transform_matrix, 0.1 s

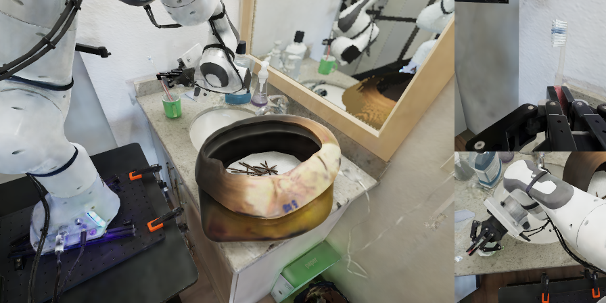R 355 337 165, -61 78 -15, 79 62 3, 9. Camera 128 -498 565, 40 60 -69, 85 -52 3
matrix: -0.118 0.787 -0.606 0.355 0.104 0.617 0.780 0.337 0.988 0.029 -0.155 0.165; gripper: 0.009

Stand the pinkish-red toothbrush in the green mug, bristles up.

matrix: -0.129 0.775 -0.618 0.354 0.168 0.632 0.757 0.329 0.977 -0.006 -0.211 0.139; gripper: 0.000
